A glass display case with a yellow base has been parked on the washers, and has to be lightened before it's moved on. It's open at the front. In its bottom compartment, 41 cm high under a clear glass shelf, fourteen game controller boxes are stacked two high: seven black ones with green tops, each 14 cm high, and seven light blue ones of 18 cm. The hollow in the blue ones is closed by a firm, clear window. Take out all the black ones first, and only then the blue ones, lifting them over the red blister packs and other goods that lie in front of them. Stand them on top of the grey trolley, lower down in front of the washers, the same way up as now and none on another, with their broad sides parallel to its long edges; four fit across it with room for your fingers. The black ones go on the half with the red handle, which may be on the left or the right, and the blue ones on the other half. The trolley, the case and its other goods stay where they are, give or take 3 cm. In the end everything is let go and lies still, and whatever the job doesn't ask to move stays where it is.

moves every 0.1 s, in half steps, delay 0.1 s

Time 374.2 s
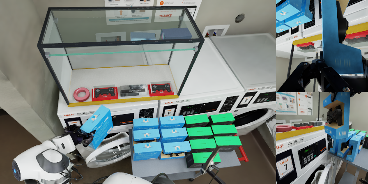C554 R451708336548556567416508554056e529682252

R540510439507522518490
R545516429504526518490
R536508443506520517490
R536508443507522518490
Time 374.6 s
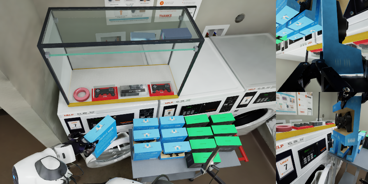C554 R456714327556557560423508564056e529682250

R539514440507524518490
R545520432507528518490
R536510446507522518490
R539514446507522518490e535518473
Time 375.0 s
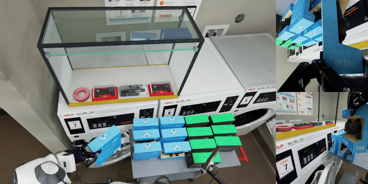C554 R461720318563558552432508573056e529682248

R545518443507524518490e536520471
R552524436507528518490
R543514450509522517490
R546518453509522517490
